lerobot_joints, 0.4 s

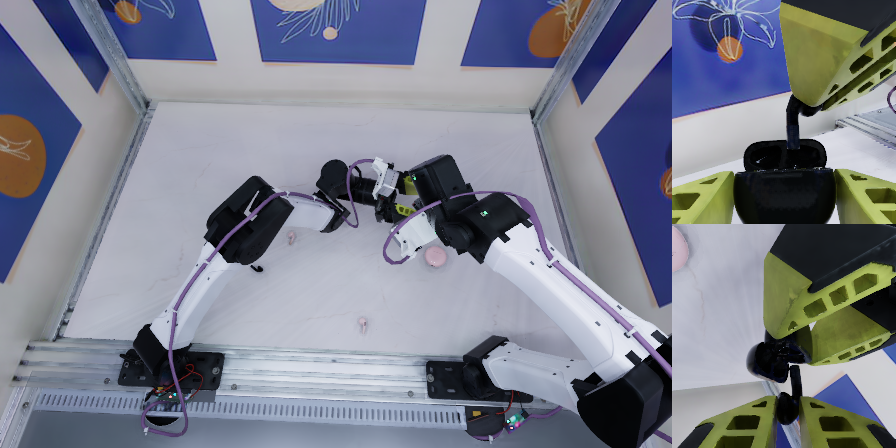R joints 34 65 59 -49 27 -103, 285 -210 203, 67 -8 -74, 60 65 47, 12. L joints -42 146 93 77 64 -12, 315 -195 161, -32 -93 16, -94 30 -15, 50. Camera -132 -38 836, 50 3 -86, 4 -100 -1
{"right_j1.pos": 34.1, "right_j2.pos": 65.5, "right_j3.pos": 59.1, "right_j4.pos": -48.8, "right_j5.pos": 26.5, "right_j6.pos": -103.0, "right_grip.pos": 13, "left_j1.pos": -42.5, "left_j2.pos": 146.3, "left_j3.pos": 93.5, "left_j4.pos": 77.1, "left_j5.pos": 64.5, "left_j6.pos": -12.1, "left_grip.pos": 53}

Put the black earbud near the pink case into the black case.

{"right_j1.pos": 34.2, "right_j2.pos": 66.7, "right_j3.pos": 59.0, "right_j4.pos": -48.7, "right_j5.pos": 26.4, "right_j6.pos": -102.5, "right_grip.pos": 9, "left_j1.pos": -42.5, "left_j2.pos": 146.3, "left_j3.pos": 93.5, "left_j4.pos": 77.1, "left_j5.pos": 64.5, "left_j6.pos": -12.1, "left_grip.pos": 47}
